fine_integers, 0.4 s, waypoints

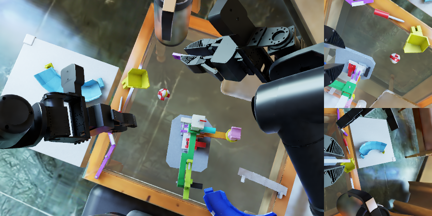R 423 37 380, 3 68 -74, 98 -18 -13, 15. L 269 140 182, 22 -51 -83, 45 -70 55, 26. Camera 172 16 1086, 18 6 -98, 31 -95 0
42340,3740,38003,-19613,-15567,-6376,1456,26886,14029,18210,24594,6828,1048,2640

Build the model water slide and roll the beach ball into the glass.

42320,3744,37987,-19612,-15565,-6372,0,24548,16030,13172,27830,3399,-1016,2642
